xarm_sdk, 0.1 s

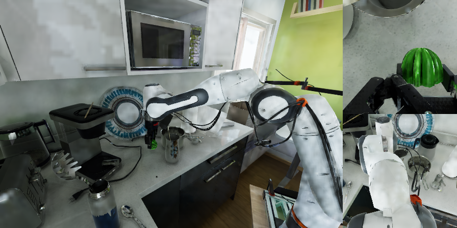R 715 -31 119, 7 -1 -100, -21 98 -2, 55. Camera 321 528 565, 41 -84 -36, -90 -44 1
arm.set_servo_cartesian([715.4, -30.7, 118.7, -178.6, 3.5, -167.5])
arm.set_gripper_position(532)

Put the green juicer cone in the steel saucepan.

arm.set_servo_cartesian([723.2, -64.7, 142.6, -179.3, 3.9, -173.1])
arm.set_gripper_position(148)
